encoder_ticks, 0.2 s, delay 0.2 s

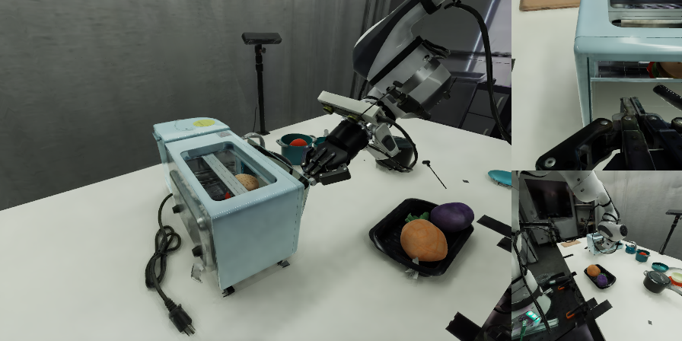R joints -4 22 11 -120 75 124 44, 574 237 156, 8 85 -52, 100 -8 2, 0. Camera 272 563 457, 70 -49 -52, -59 -81 -3
2000,2303,2168,679,2899,3458,2543,0

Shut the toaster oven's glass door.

2024,2281,2182,665,2917,3493,2577,0
